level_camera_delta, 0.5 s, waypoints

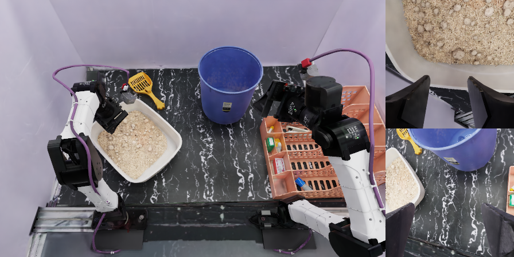R 220 598 432, -31 48 82, 92 38 13, 86. L -334 830 503, 7 98 20, 72 9 -69, 47. Camera 972, -1 86 51, 100 1 0

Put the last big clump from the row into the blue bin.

R500500500 L486568469478502505501
